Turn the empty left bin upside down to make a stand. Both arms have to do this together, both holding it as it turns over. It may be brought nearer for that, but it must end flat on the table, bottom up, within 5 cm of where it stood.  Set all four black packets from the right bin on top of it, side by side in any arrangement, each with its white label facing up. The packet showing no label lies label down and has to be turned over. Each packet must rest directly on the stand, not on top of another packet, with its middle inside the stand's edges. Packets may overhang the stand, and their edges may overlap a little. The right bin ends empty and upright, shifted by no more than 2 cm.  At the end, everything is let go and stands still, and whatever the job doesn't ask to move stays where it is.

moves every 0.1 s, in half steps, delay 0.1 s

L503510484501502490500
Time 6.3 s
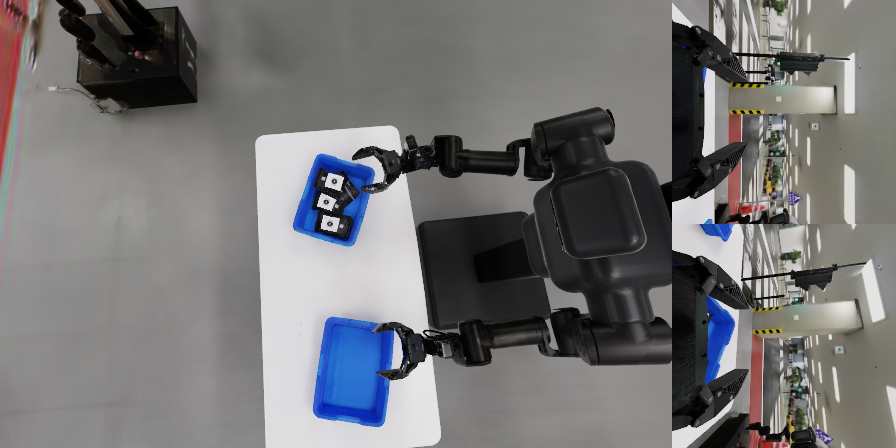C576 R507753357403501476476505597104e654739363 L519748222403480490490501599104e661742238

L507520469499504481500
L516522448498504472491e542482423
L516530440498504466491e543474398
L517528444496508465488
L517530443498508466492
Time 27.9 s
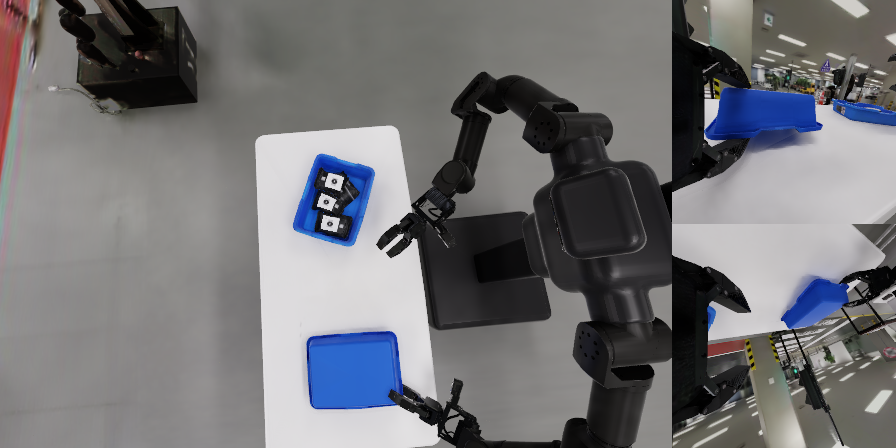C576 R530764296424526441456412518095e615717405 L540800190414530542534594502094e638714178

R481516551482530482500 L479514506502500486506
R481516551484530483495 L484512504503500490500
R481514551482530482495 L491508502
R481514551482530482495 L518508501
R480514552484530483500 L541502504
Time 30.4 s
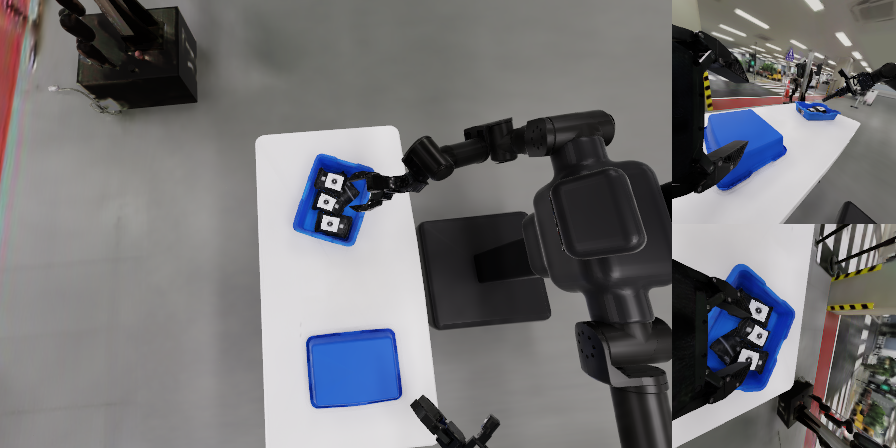C576 R506780352429569509498485599085e625739374 L553765193436536568540591489101e640684165

R474508553482532484500
R474508551482532484500
R474508553482532484500e436494470
R473530542485526487500e450488500
R474546538490518491500
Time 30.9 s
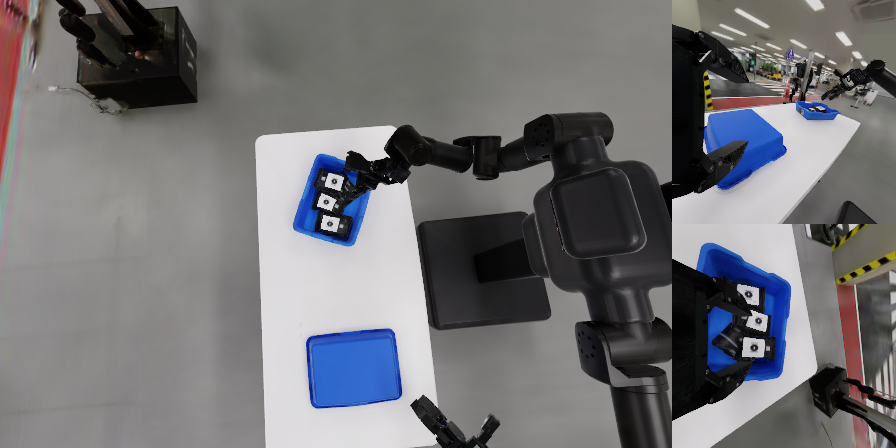C576 R500783364442580515523498597085e613740365 L553765193436536568540591489101e640684165

R484550524494512492500
R491530516497506495500
R493526508e495490532
R494528506e499490537
R501532511
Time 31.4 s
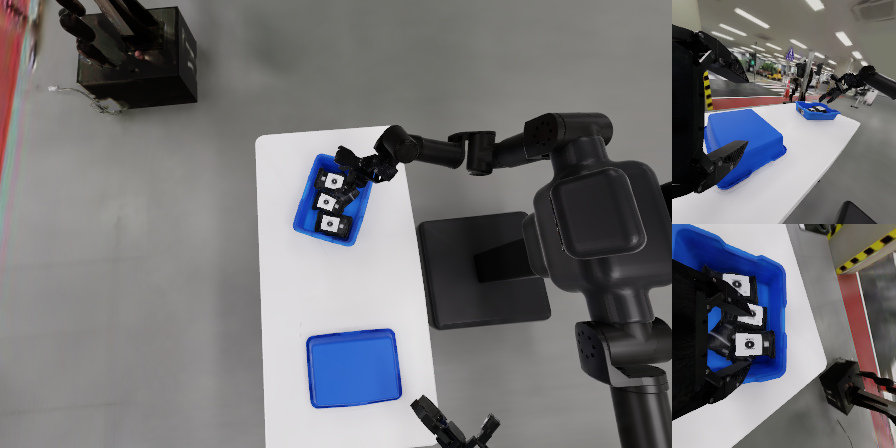C576 R496792367445582515528501596085e609738367 L553765193436536568540591489101e640684165

R503528503
R503524503
R503522505
R503522505e500494521
R503520505e499492523
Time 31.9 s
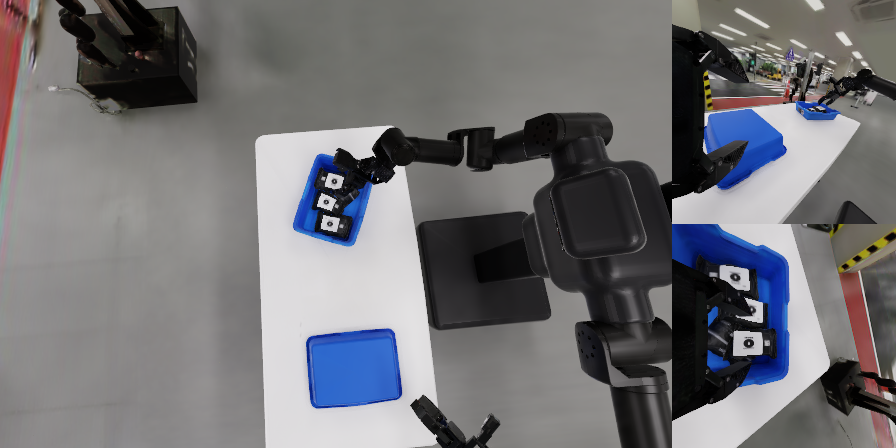C576 R496796367445582514528502596085e609738370 L553765193436536568540591489101e640684165

R504520507
R503514503
R504506501
hold
hold
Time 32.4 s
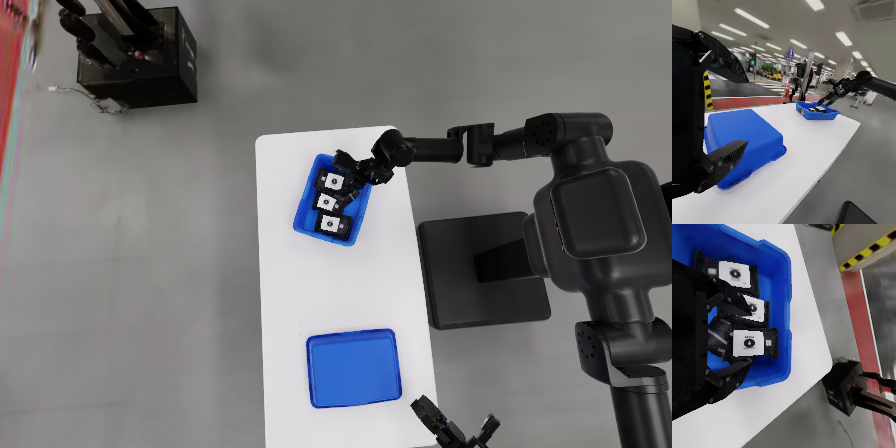C576 R496798368446583515528500596085e609737372 L553765193436536568540591489101e640684165

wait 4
R501508502
R501514504
R501518504
R503518505
R501518504500502500500
R501514504
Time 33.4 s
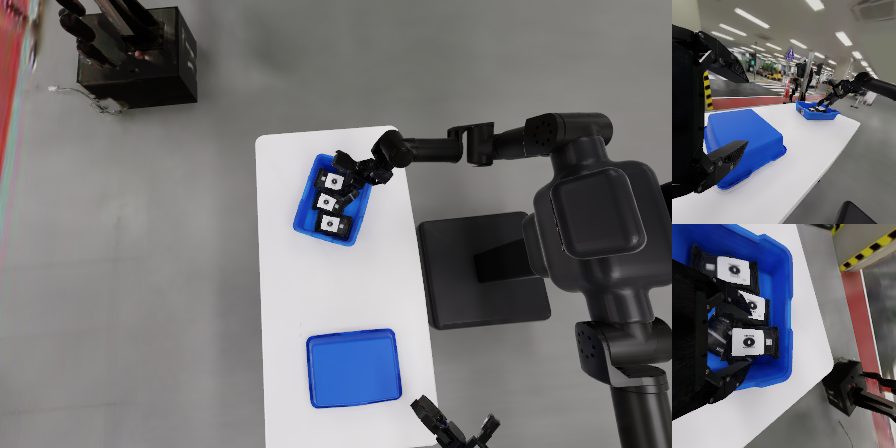C576 R495801369445582516528500596085e609737373 L553765193436536568540591489101e640684165

R503516503e498494514
R501516502e497494516
R503518509
R501518502
R501518504
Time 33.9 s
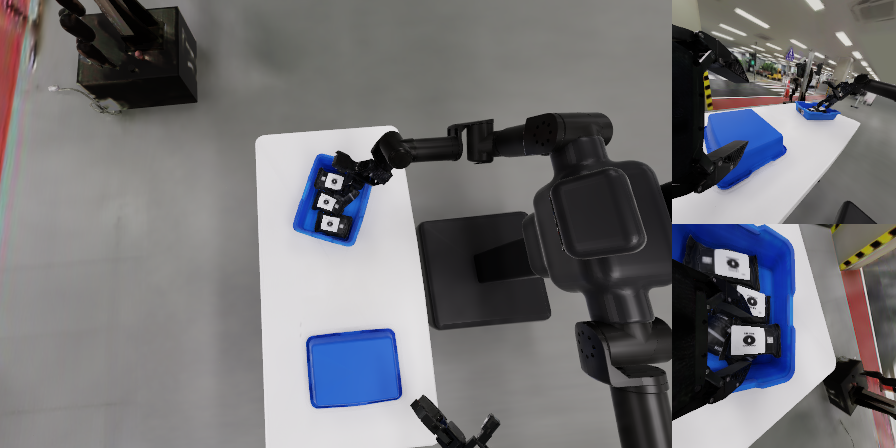C576 R496805369446582516528500596085e609736375 L553765193436536568540591489101e640684165

R501512504
R501510504
R499512504
R501512502
R501512504
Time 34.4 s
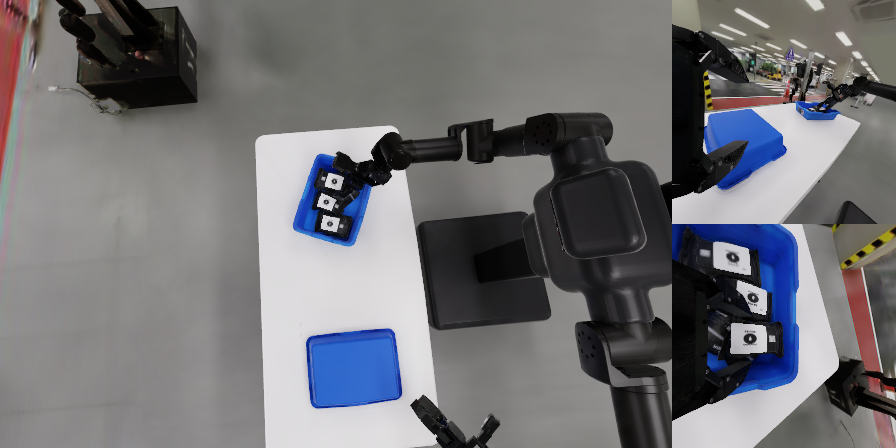C576 R496807370446583516528500596085e609736375 L553765193436536568540591489101e640684165

R501514504
R503514505
R501508502e495496509
R501504502e495496509
hold
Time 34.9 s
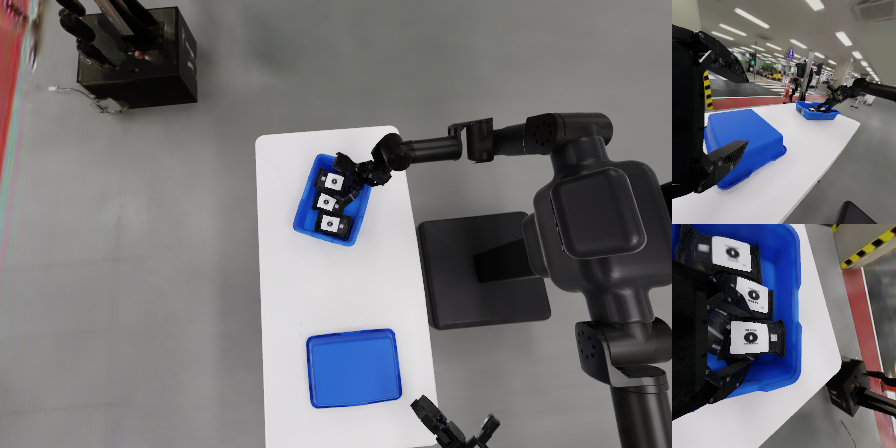C576 R496809371446583516528501596085e609736376 L553765193436536568540591489101e640684165

hold
hold
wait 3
R498500499498502499460
R499500498498500499460
R501500498501500498466
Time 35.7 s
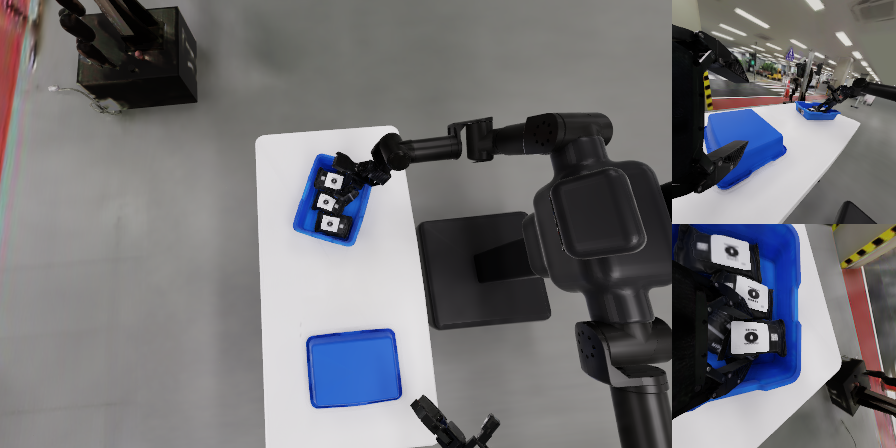C576 R495809371445582515529501596062e608735376 L553765193436536568540591489101e640684165

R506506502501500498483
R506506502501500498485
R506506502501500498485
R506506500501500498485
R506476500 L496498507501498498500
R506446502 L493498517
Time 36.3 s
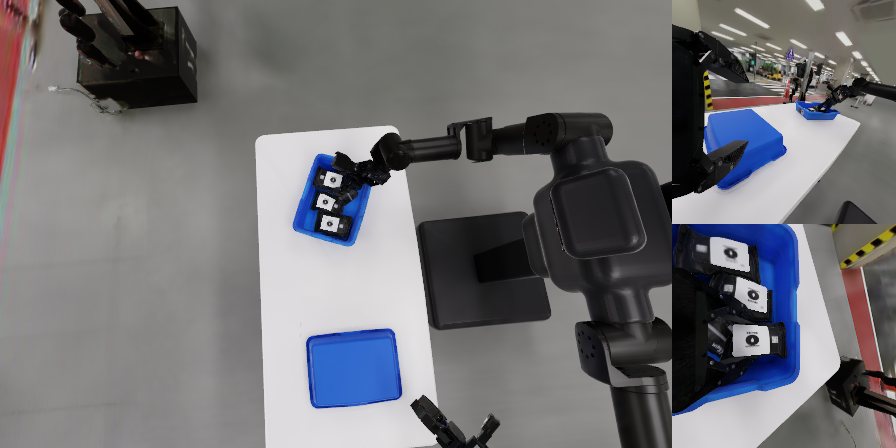C576 R497808371447584516529500596060e608735377 L552765194436536568540591489101e640684165

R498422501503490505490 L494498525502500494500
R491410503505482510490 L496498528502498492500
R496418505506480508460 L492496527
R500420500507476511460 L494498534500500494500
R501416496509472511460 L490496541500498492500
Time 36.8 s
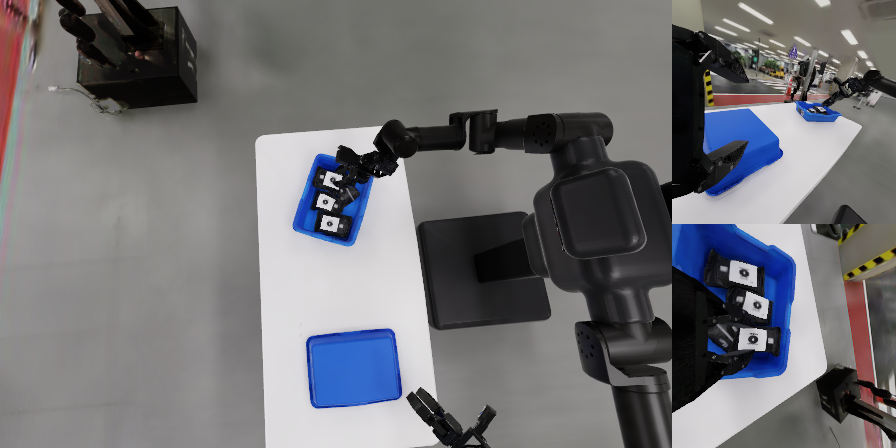C576 R498791370442581511514497599027e611733383 L550765200437539567545589491101e640681164

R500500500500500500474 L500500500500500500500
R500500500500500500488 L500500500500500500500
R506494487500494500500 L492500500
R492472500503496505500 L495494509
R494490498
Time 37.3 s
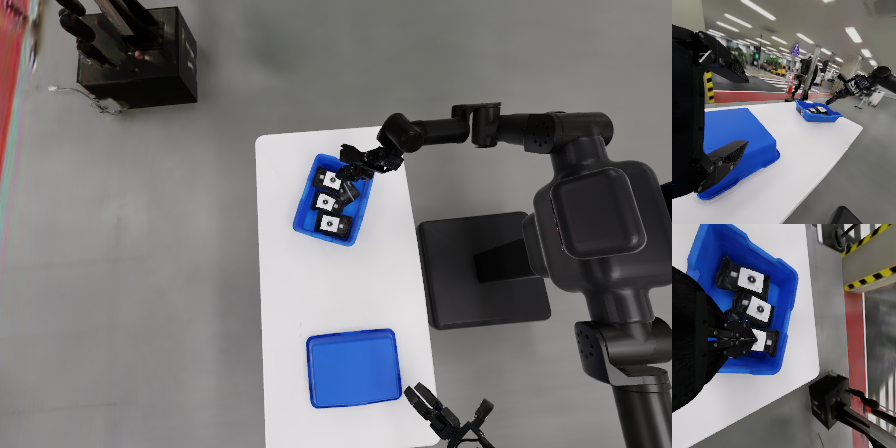C576 R500788370442581510509495599000e612731387 L549764202437540566546588491101e640679164

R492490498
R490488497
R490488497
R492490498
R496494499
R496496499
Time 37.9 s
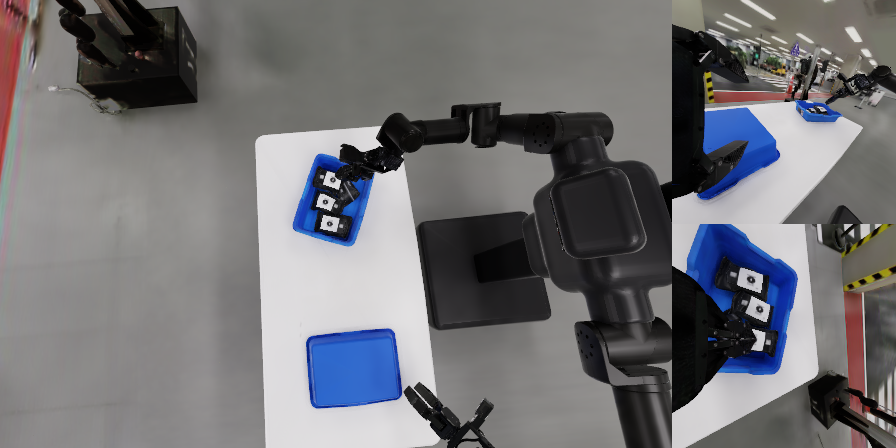C576 R499788370441581509509495599000e612731387 L549764202437540566546588491101e640679164

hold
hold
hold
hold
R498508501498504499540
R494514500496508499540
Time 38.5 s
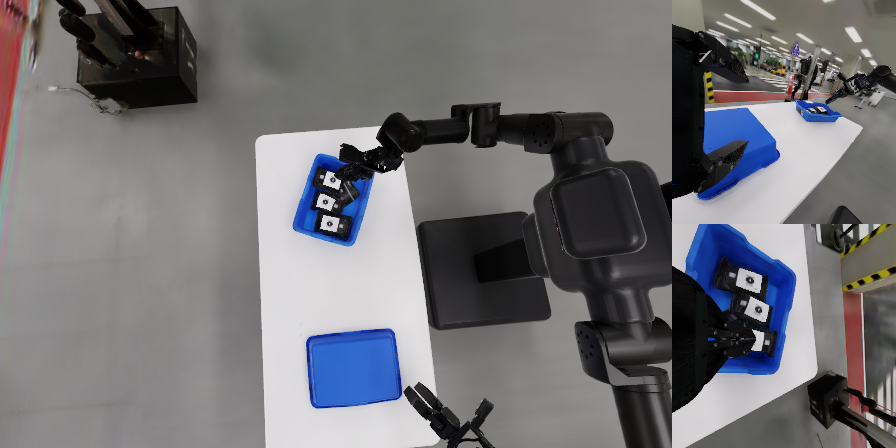C576 R498788370441580509510496599007e611732386 L549764202437540566546588491101e640679164

R487524502496516499540
R483526501496518499540
R490520497496512499540
R492516500498510499531
R491516502498512499517
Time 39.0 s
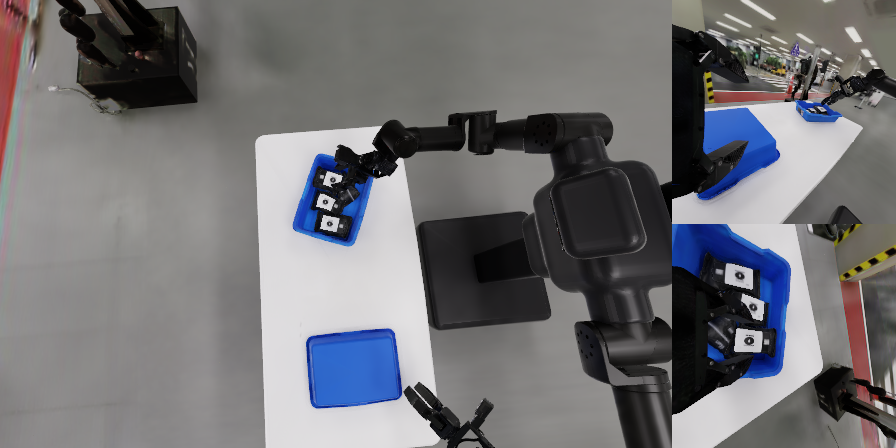C576 R496793370443581514522498598074e609734380 L549764202437540566546588491101e640679164

R492516500497510497507
R492514500499508498500
R493508502
R496510499498506499500
R494512500498508499500
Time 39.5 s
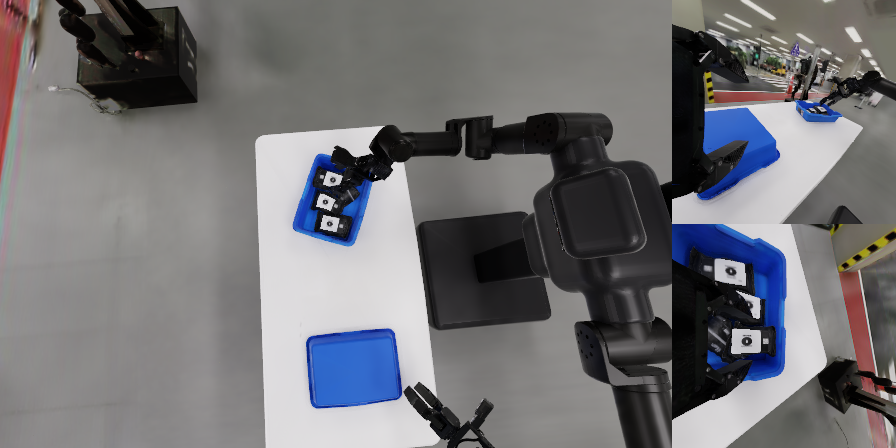C576 R494796370445582516528500596080e607735377 L549764202437540566546588491101e640679164

R494514500498508499500
R496508501
hold
hold
hold
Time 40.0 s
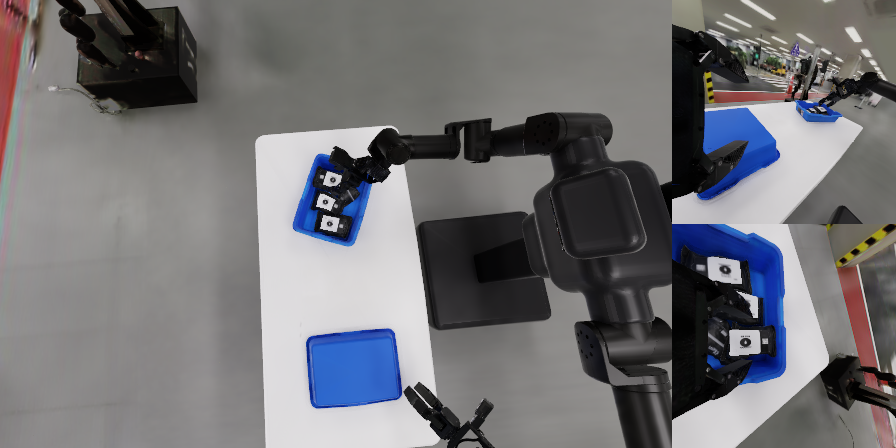C576 R493797370446582518531500595080e606735375 L549764202437540566546588491101e640679164

hold
R500506500
R499512502
R500516500
R500516500
R500516500501498498500
R500512500
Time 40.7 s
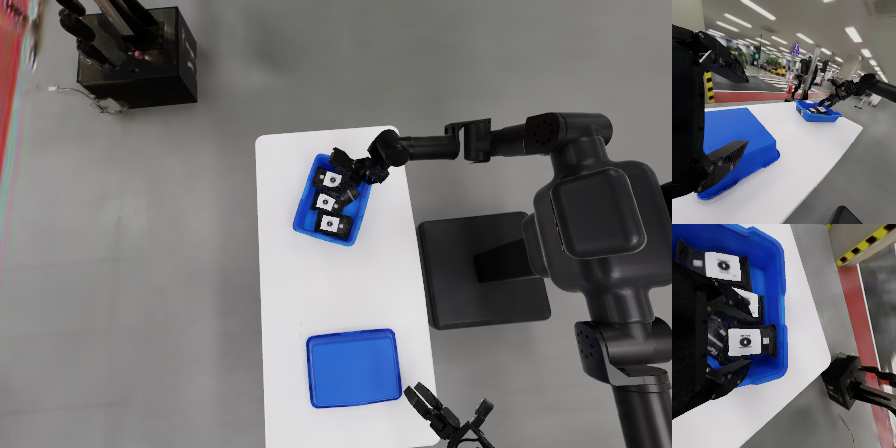C576 R493801370446582517531500595080e606735375 L549764202437540566546588491101e640679164

R499510504
R499512504500498500500
R501516502
R501516504
R499516502501498498500
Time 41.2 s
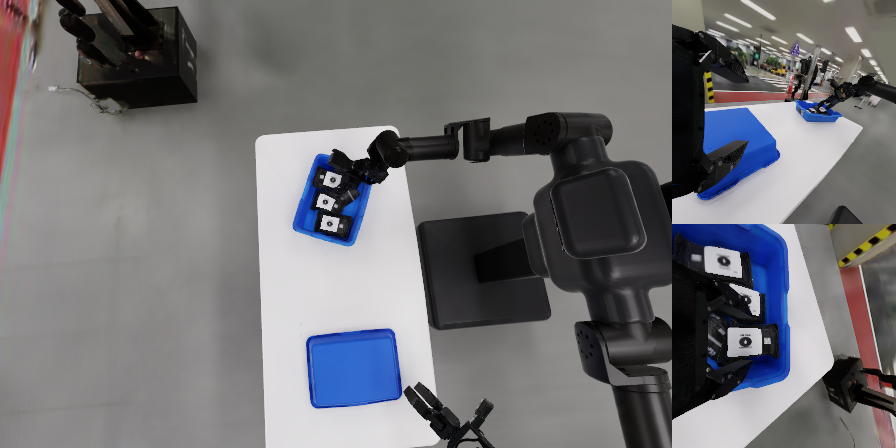C576 R492804371446583517530501595080e605735375 L549764202437540566546588491101e640679164

R499512502e495494511
R499510502
R503514505
R503516503
R503516503
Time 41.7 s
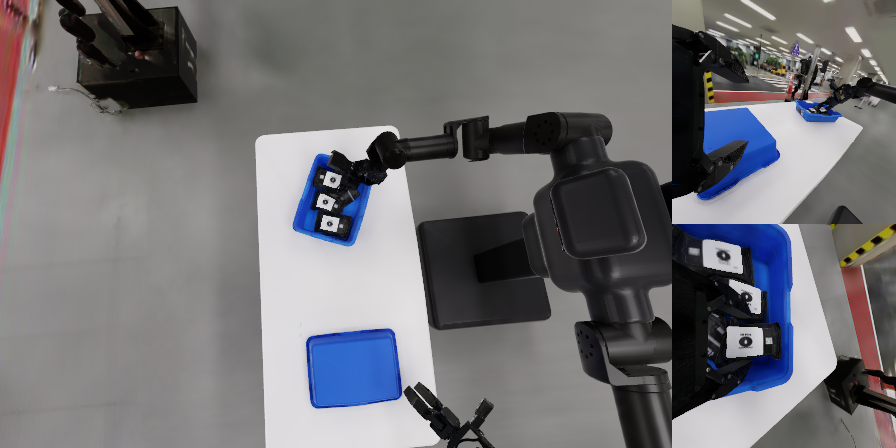C576 R492807371446583516530500595080e605734376 L549764202437540566546588491101e640679164

R503516503
R501518502
R501518502
R502516501
R502510499
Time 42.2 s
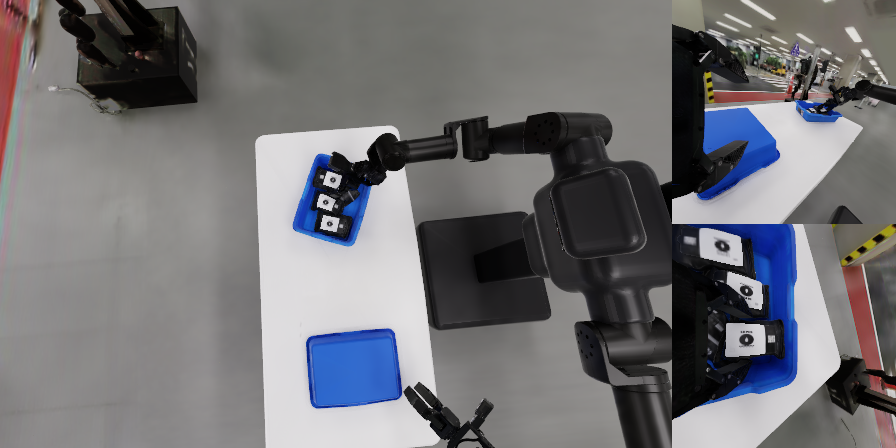C576 R492811372446583517530500595080e605734376 L549764202437540566546588491101e640679164

R501504498
hold
hold
hold
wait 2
R502502499500498500464
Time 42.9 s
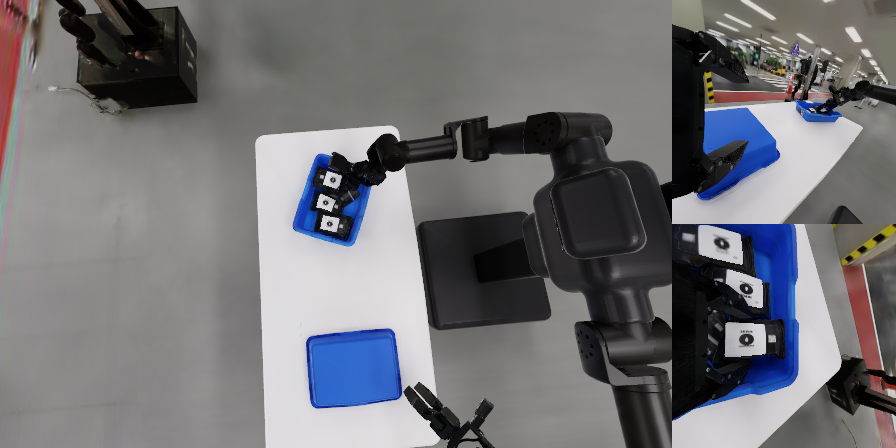C576 R492811372446583517530500595080e604734376 L549764202437540566546588491101e640679164

R502500499500498500464
R502502501500500500471
R504504501501500498480
R504504501501500498480
R504502501501500498480
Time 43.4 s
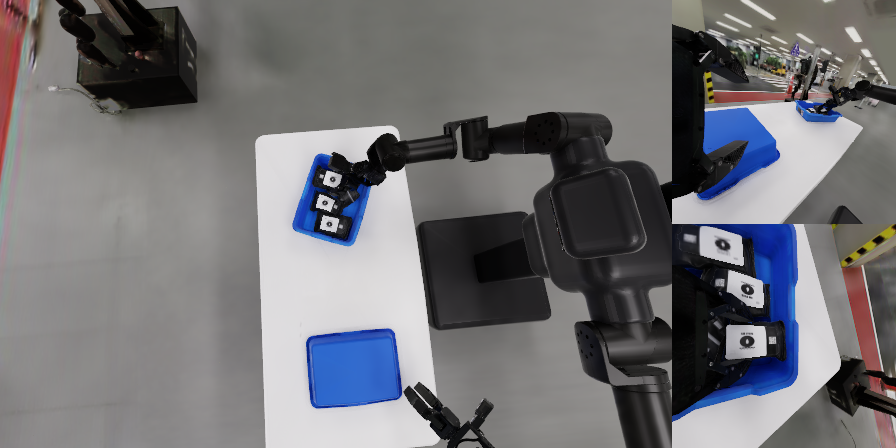C576 R492811372446583516529500596065e605734377 L549764202437540566546588491101e640679164

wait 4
R502474501 L498498508
R502444501 L495498515501498496500
R495420503502490507490 L496496522
R494414505505482510490 L496498522499500496500
R502422507506480508490 L496498522500500494500
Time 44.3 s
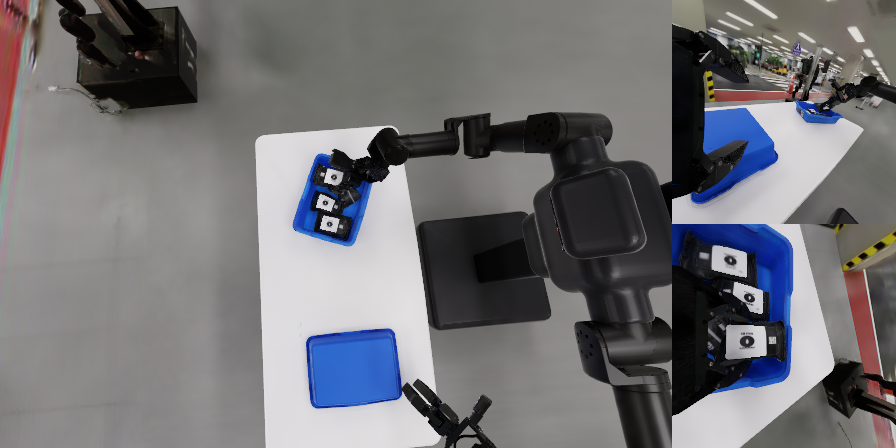C576 R494799371445582514522498597065e606733381 L548764205437542566549587492101e640678164

R502422501508478509490 L492494527502498494500
R502420499510474509490 L490492533502498494500
R503436497506478508490 L493494529
R505446485508474509490 L492494533502498494500
R512448468510468509490 L488494540500496492500
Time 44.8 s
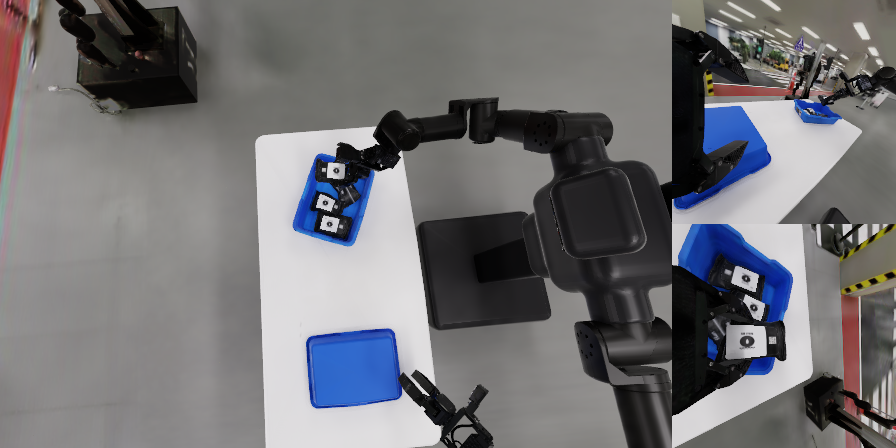C576 R496784369438579506501493600065e610728391 L545763212438544565553584494101e640677164

R513458450511464512490 L488490547502498492500
R514472439511464512490 L488490547502498492500
R520484429510464509490 L486490546502496492500
R518482428510464509490 L485488550502498492500
R518482428512464510490 L486488548502498492500
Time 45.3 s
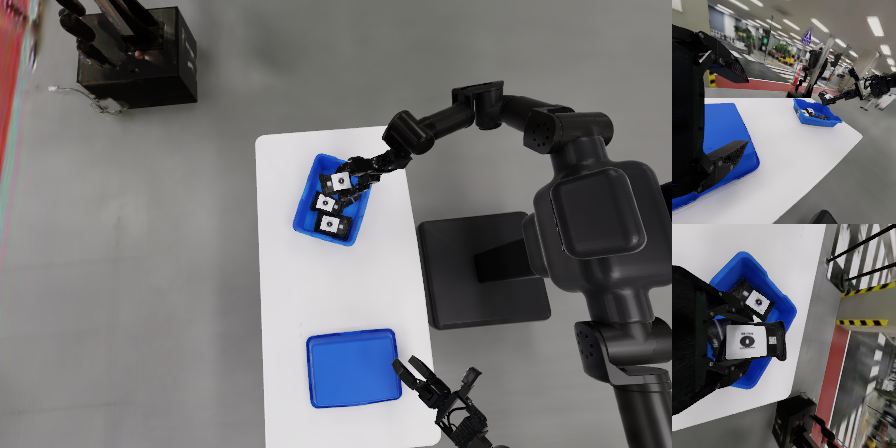C576 R500778354433573493471483594065e612722399 L542762223440549563561579496101e639677164

R516480427511464512490 L484486547502496492500
R515476423509462511490 L486488548502498492500
R514476425510464509490 L485488550502498492500
R512476426509464511490e483484507 L484488547502496492500
R512474424509462511490 L484486547504498493500
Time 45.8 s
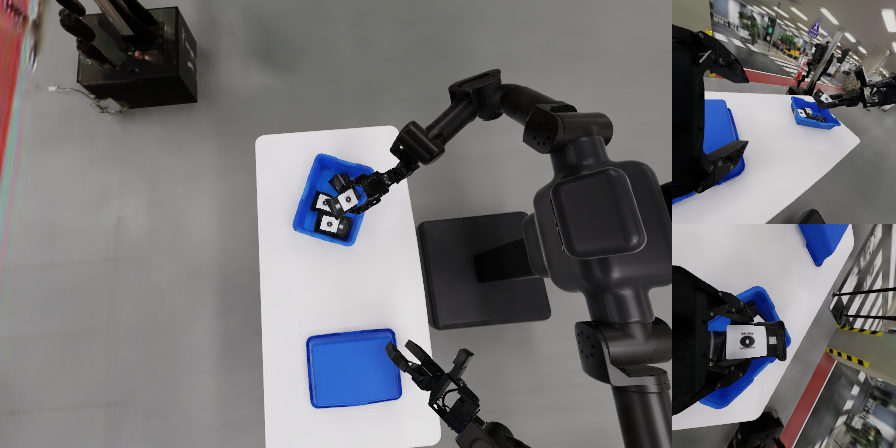C576 R505775337432570478445471578064e609717403 L539760234442553562567574499101e639682164

R517478424509464511490 L484486547504498493500
R512474424509464513490 L482486547502496492500
R515476423509462511490 L483486549502496492500
R514476425509462511490 L485484550502498492500
R515474423509464511490 L486484548502498492500
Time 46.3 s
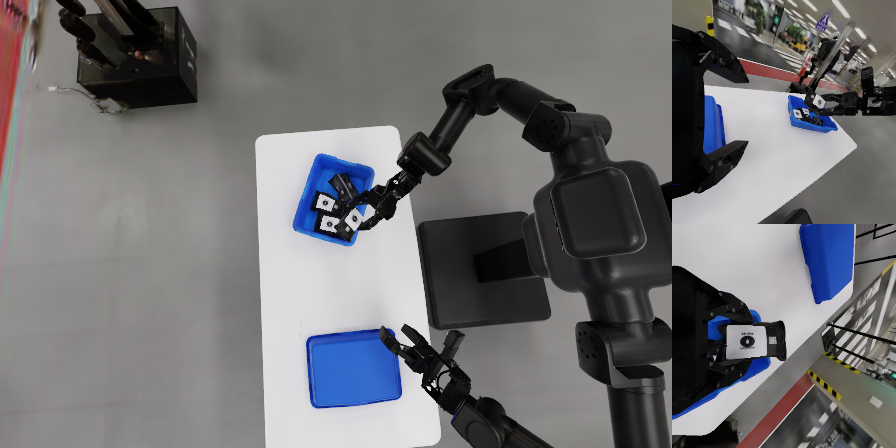C576 R510772319436567462426460553064e603713404 L535759245445558561573568502101e638692167

R515474423509464511490 L484484547504496495500
R516474421507462511490 L484488547504496493500
R516474421507462511490 L486490548502498492500
R515476423509464511490 L484486547502498494500
R514476427509466511490 L486486546502498492500
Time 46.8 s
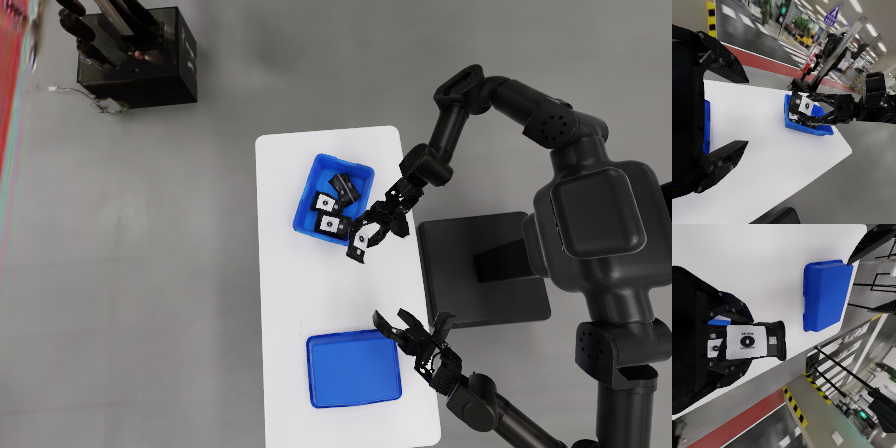C576 R515769301445567450417450524064e596710401 L531757256448561560578562505101e635703171

R506480452504478507490 L493490531
R504482459503482505490 L493492523
R506484460505480506490 L494496519501498498500
R508482454504480507490 L496494522501498496500
R504484466502484507490 L497494518
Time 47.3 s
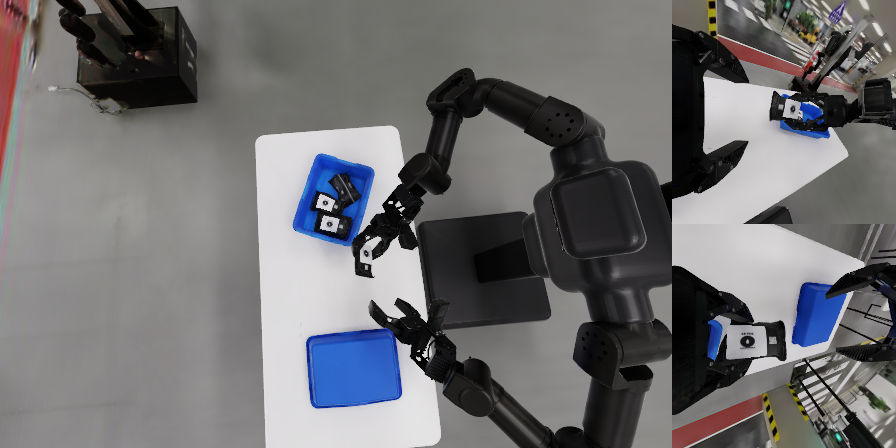C576 R518767291452568444416445505064e590709398 L529755262449562560580559507101e631709175

R505486470501486504490 L496496513501500498500
R503488478501490502490 L498498512
R503488478501490504490 L497498510
R501486477501490504490 L500498508
R502488480501492502490 L498498508501500498500
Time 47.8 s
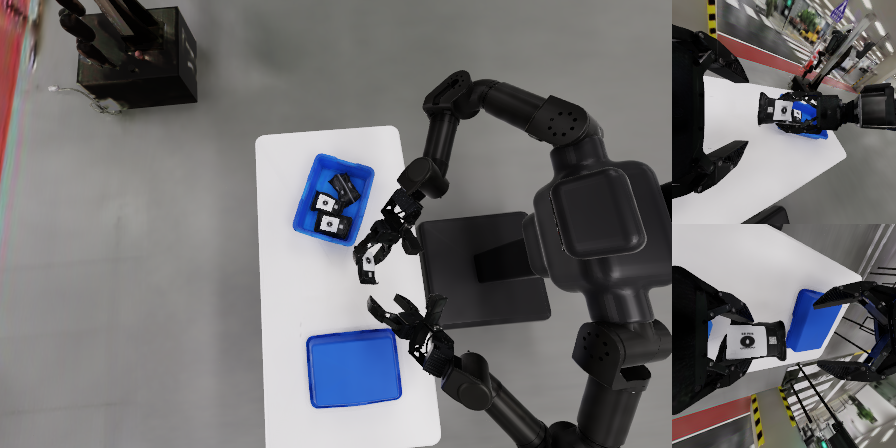C576 R519766286456568441417444497064e587708396 L529755264450562560581558508101e629711176

R502486480501492504490e495506490 L500498508
R501488484501492504490e498506493 L498498506
R502492488
R500494494
R499494496
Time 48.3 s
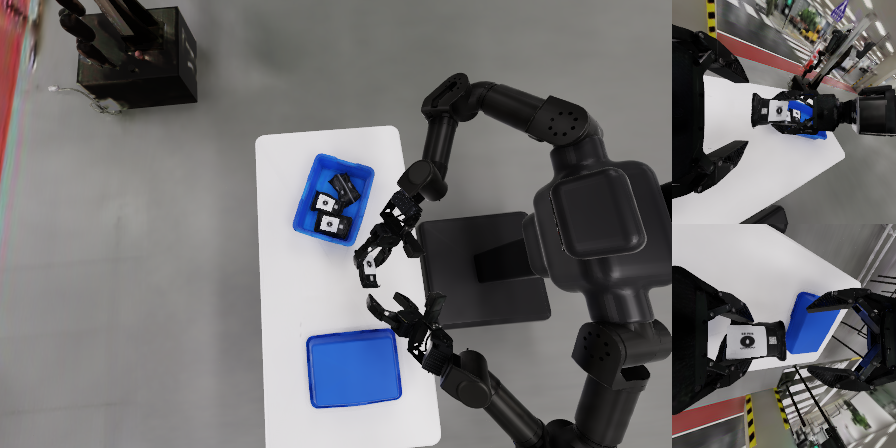C576 R520765284458568440418443493064e586709395 L528754266450562560581558508101e628711177

R499494496
R501494496
R501494496
R501496496
hold
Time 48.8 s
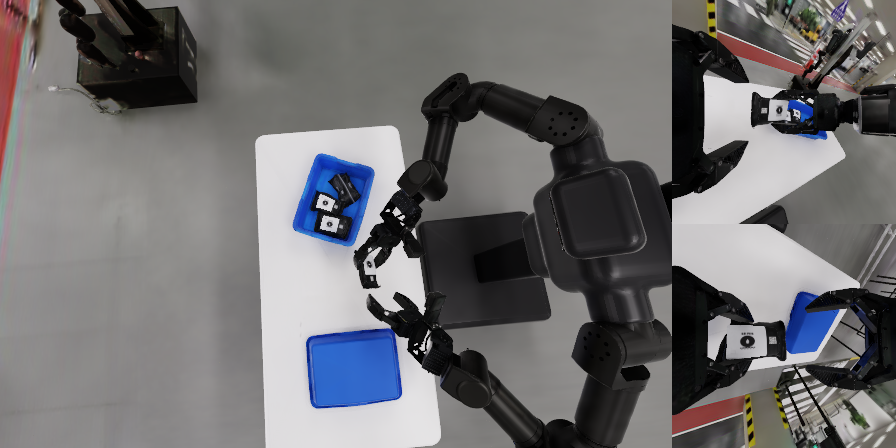C576 R520765283458568440419442492064e586709395 L528754265450563560581558508101e628712178

hold
L492512514
L482526526
L478534533
L477530528
L480526525
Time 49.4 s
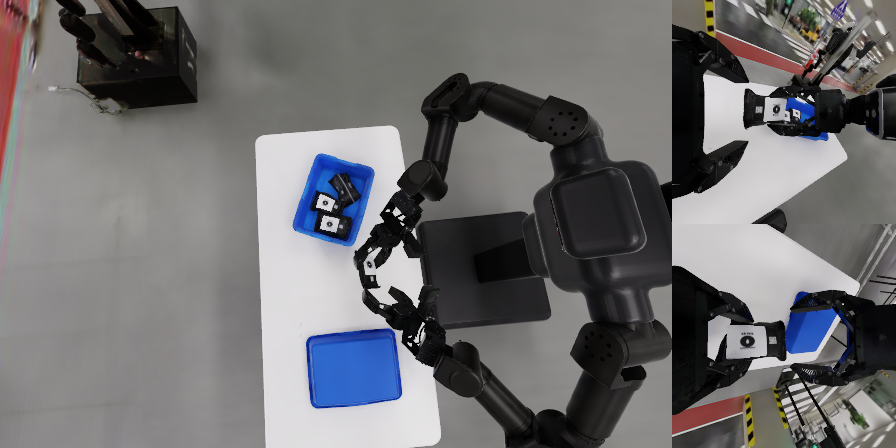C576 R520765283458568440419442492064e586709395 L524760272450562560581558507101e624717182

L485520516
L488516513
L488514511
L491512510
L493510508
